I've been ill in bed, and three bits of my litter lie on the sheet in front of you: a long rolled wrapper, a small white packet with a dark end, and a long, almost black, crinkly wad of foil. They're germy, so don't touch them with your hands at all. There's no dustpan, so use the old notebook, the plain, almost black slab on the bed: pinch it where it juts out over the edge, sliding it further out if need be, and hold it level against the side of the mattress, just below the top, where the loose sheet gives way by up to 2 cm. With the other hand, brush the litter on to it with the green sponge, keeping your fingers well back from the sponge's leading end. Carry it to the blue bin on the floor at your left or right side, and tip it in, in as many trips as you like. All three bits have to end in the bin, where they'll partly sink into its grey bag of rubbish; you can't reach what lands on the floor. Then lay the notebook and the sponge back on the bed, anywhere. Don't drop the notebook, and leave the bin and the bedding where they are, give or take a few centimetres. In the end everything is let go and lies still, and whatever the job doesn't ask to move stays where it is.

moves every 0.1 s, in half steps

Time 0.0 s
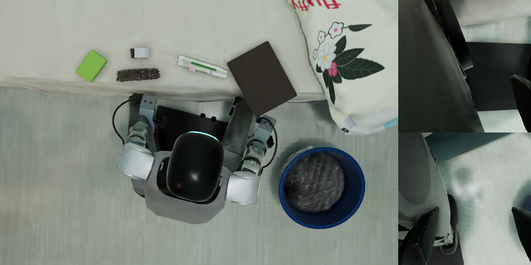C591 R555911238519589541591500458078e537827208 L459911252522590536596485478078e453824225

R501498496501496498500 L498498500
R500496492502492493500 L498494500501498498500
R502482483509476479500 L497486505503496495500
R503470479517462467500 L494480510504492493500
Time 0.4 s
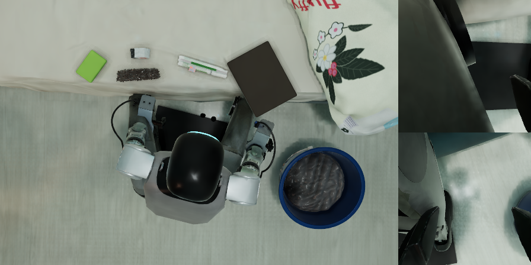C591 R555911233522587543593494465078e536827203 L458910251522590537597485479078e451824220

R502452485524446455492 L489462515507488488500
R500442492527438450492 L483450516511482485500
R502430500526434446492 L473424523515472478500
R498426509525434444500 L463406532518464473500
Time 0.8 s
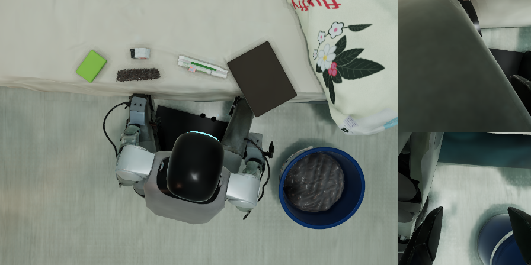C591 R556901229528573562594467496068e536825191 L454901251526586543597476490078e448821209

R493420520525436444495 L452388539523456468500
R494418524525436442500 L442380539524452465500
R492414527523438443500 L431378538524446465500
R492412535523440441500 L427376538522442466500
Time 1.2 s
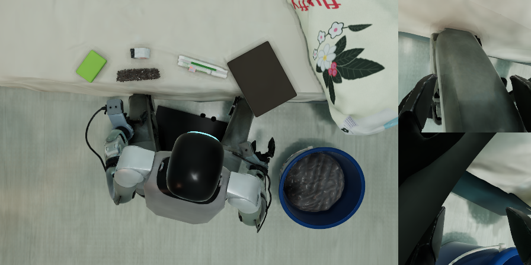C591 R556887232524555580574436522065e540820182 L444883255526576560590458514078e445816198

R495410538522442439495 L418382536521438466500
R495406547522442439495 L412384534519434469500
R498402550520444439494 L400398531514430474500
R497398554520446439500 L396406530511426477500
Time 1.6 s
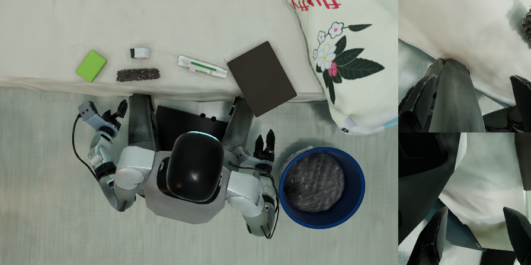C591 R555872239510538592536413533058e545814176 L430866260512567573569441542078e445814194

R499404556520452446500 L389432527502426483500
R503410555519458450500 L389448527499426486500
R506432540514472464500 L393470524491426488500
R505452528510482473500 L396484521485426487500
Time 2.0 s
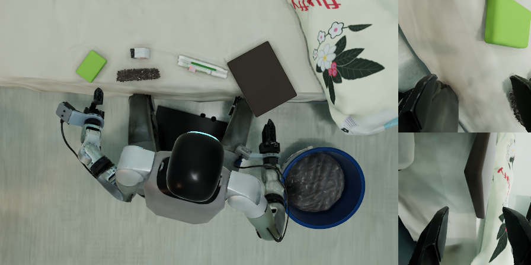C591 R554859247496529596504404529057e551809175 L414860266487570570538438569078e445818201

R505474513507492486500 L411486522483430481500
R508484506504496491500 L419482522484432475500
R509490502 L438478525487432462500
R507492502 L451474528489432453500
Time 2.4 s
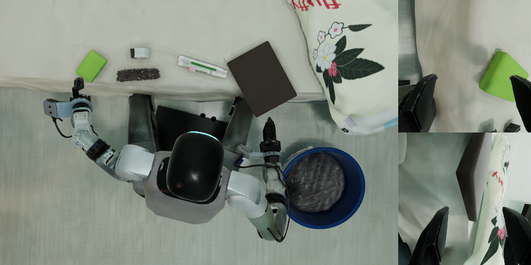C591 R554857248495528596500404528057e552809175 L403859272476581553497444583078e443821215

R506492501 L469466532494432444500
R506492501 L484462535496434435500e498494608
R504494501 L498462533501440436500e503488604
R504496501 L505464528503446437500
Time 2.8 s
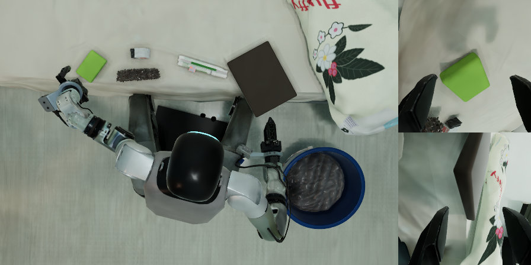C591 R555856248495527596499404527057e552809175 L403853280491589546448457574078e443820232

L498474511500460457500
L499474513501474471500
L498484507501488487500
L493486506503494497500e502494518
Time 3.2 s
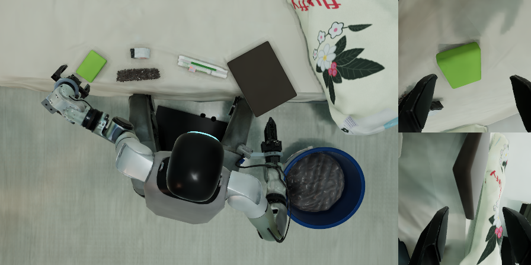C591 R555856248495527596499404527057e552809175 L404851281501590544431469565078e442818238

L491488504e503496514
L491488504
L490488502
L491486504
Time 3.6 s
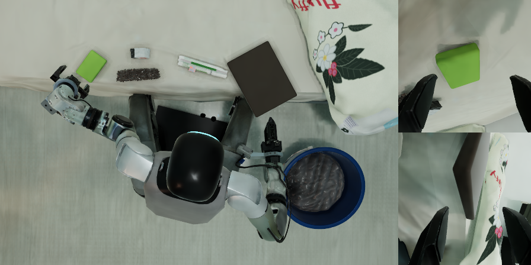C591 R555856248495527596499404527057e552809175 L403851281501590544430469564078e443818239

L495488505
L497492505
L497494503
hold
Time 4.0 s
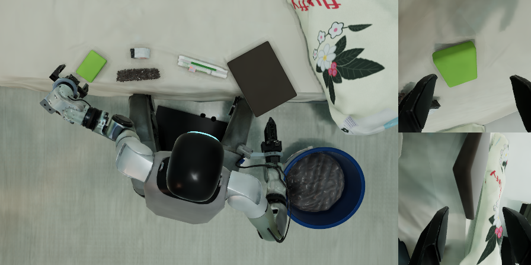C591 R555856248495527596499404527057e552809175 L403850282500589545431467564078e443818240

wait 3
R501502504502500501500 L502502500500498498500
R501504506507500502500 L502506501497498495500
R506512517517500502500 L509514502492494485500
R506520523523498503500 L515526501486490477500
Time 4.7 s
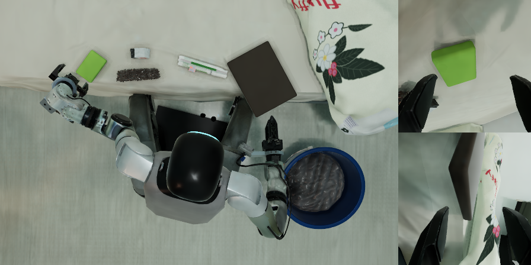C591 R556856251495519598499402519057e552811178 L403850282502590544428471563078e442817241

R505524536525498502494 L521538503482490469500
R504528542523496503494 L522544507482490467500
R501526545515498502494 L522548507483490471500
R500526543509498502500 L520548507484492475500
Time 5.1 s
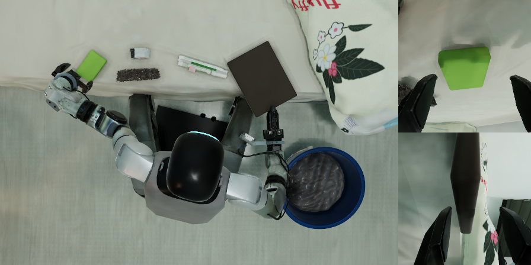C591 R557859260494504600500400504050e551818190 L406856284515592536421489560078e439814243

R497518538 L518542506487494482500
R496512536 L516536504490496486500e492482518
R495510522 L513526501494498491500e498488515
R495506520 L508518498497498495500
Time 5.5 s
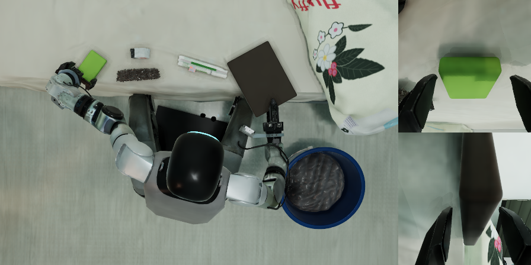C591 R557860265494503600500400503049e551821196 L408861285521592533419498558078e437811246

R495504512 L503512495
R496502507 L502506500
R495502505500498502460 L504504499498500499460
R495502505500498502460 L502502500500500498460
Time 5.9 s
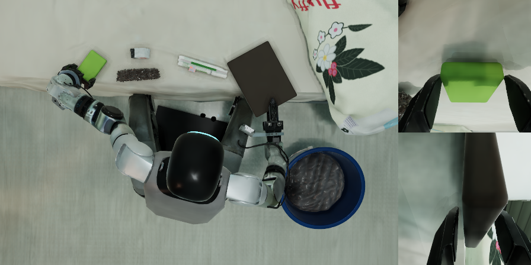C591 R557860266494503600501400503028e551821197 L408862285521592532418498558058e437811246

R495502505500498500465 L502502500500500498460
R495502505500498500481 L502502500500500498460
R495504503498498500481 L502502500500500500460
R496504501498498500481 L502500500500500500460
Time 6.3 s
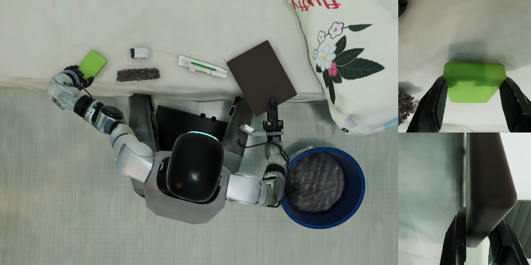C591 R557860266493502600501400502020e551821197 L408862285521592532418498558050e437811246

R496500501 L500496500500504502490
R496494501 L500494502501506504490
R498482500 L502484501504514507490
R500470500502500501490 L499474502506520515490
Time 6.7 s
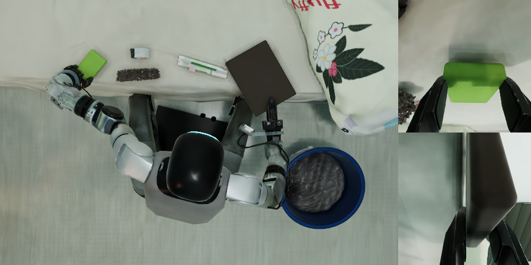C591 R556859266492504600500400504020e551820195 L408861285520593532421495561050e438812246

R502458500 L499464504509526518490
R505446503507502502490 L498458507512528522490
R508438508511504502490 L498460507509528520490
R509436512515504501490 L499464504509528520490
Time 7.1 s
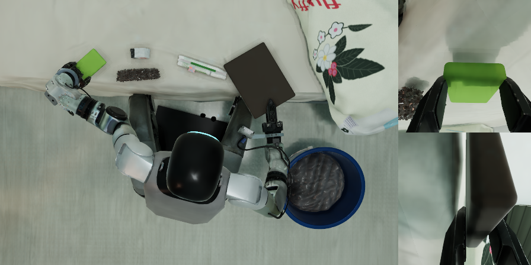C591 R555855265491507599500400507020e552818190 L407854286514593534433484572050e439813245

R512442514516506500490 L499474502506520515490
R511454510515504501490 L504480507506516509490
R512466507513504501490 L509488512504508501490
R510472508511504502490 L503492505
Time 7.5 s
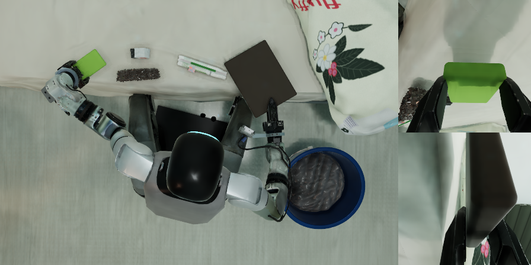C591 R555852265491505599500400505020e553817188 L408852286513593535440479577050e437814241

R510474506511504502490 L500496502
R510474506511504502490 L498496500
R512476505511504502490 L498496500
R512476507511504502490 L498498499
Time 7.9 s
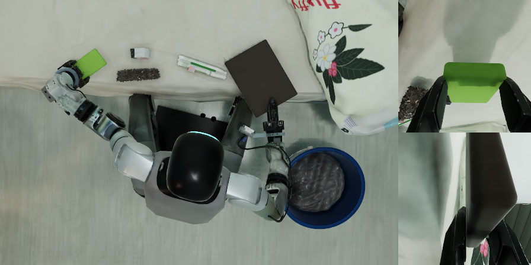C591 R556851266492504600500400504020e553817188 L408851286513593535440479577050e437814241

R509480504509502502490
R505486503506502501490
R501492504
hold
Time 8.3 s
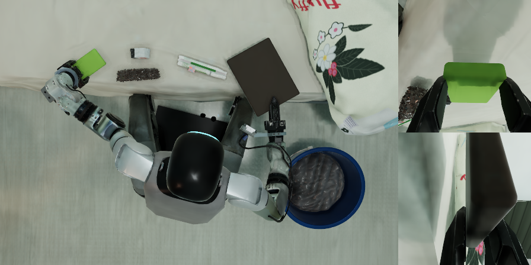C591 R557848266493501600500400501020e553817188 L408851286512593536440478577050e437814241

hold
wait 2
R490498494500494500490 L499494502503504505490
R481498488500490500490 L495486505505508511490
R453494475500476502490 L496470517509520529490
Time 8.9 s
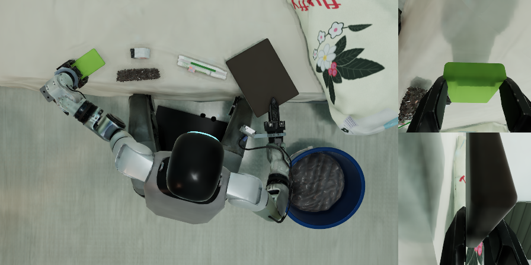C591 R555848265490500600501400500020e553816187 L407850287509592537443474578050e437815241

R429492464500464502490 L496458528510530541490
R406490453501452504490 L506452540506542558490e525504519
R393488448501446504490 L514450548500550566490e527502524
R381490445499442504490 L527454553491554572490
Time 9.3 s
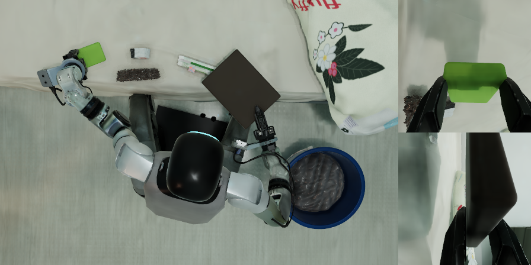C591 R541846258464499593503400500020e555813184 L409842294490591540475459588050e441815243

R379490445499442502490 L535462551481556575490
R376494448499444502490 L553470557479558573490
R375496450497444503490 L560476559476558572490
R375502459494446501490 L565480556482562568490
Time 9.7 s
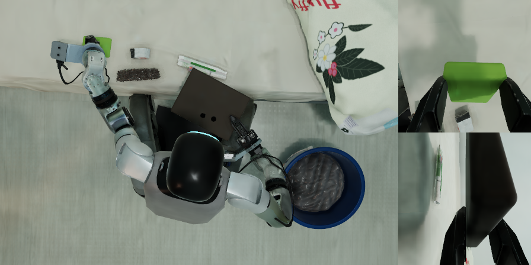C591 R521843251437498577504400500020e556812185 L417837303465586537524470592050e443815246

R373506467494448499490 L571484555488566567490
R373516476491454498490 L576490549496572561490
R374522481491458498490 L579494546501576555490
R379534484491464498490 L582500540508580548490
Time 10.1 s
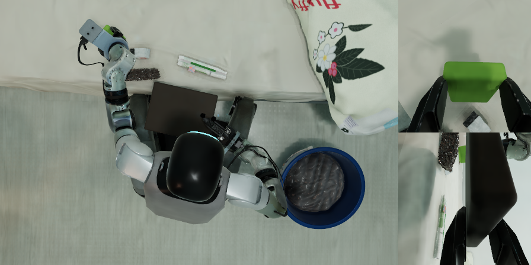C591 R500844250419499559503400502020e553818191 L431837311456573553569489572050e444815245

R386542487491468496490 L581502538512582542490
R400560485488476495490 L580506532517582535490
R408564486491482496490 L577510528517580529490
R424568492493490498490 L566520517515572519490
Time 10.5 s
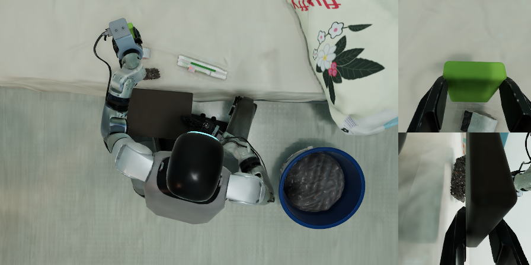C591 R484853250413502549501400505020e544824199 L444840315476562575596502529050e438815241

R435568495495494497490 L556526511513566511490
R447564503495494497490 L534526504511546502490
R456560507497494497490e454508565 L516522500507528496490
R471550509497494497490e466502562 L502514501504512493490
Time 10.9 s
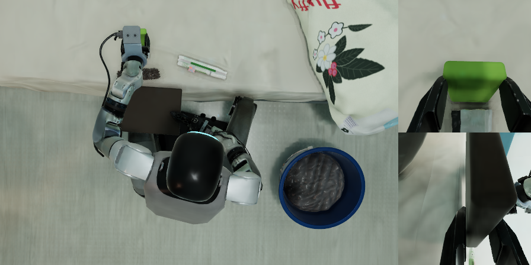C591 R476862254412503548500400505020e536826208 L451847314498559581600502501050e434814237

R480536511 L493502504505504495490
R487522505 L491498506
R490512500 L489494507
R493506496 L487494507
